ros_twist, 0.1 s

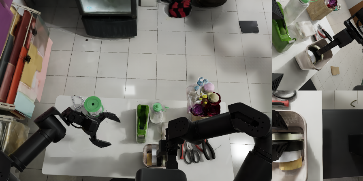R 232 -70 100, -13 -1 -99, 2 100 -1, 28. L 317 165 211, -9 -78 -62, -88 35 -32, 108. Camera 70 51 1262, 41 3 -91, 3 -100 -2

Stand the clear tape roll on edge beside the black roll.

right_twist: {linear: {x: 0.010, y: 0.015, z: 0.140}, angular: {x: 0.00, y: 0.00, z: 0.00}}
right_gripper: {position: 0.027}
left_twist: {linear: {x: 0.000, y: 0.000, z: 0.000}, angular: {x: 0.00, y: 0.00, z: 0.00}}
left_gripper: {position: 0.108}
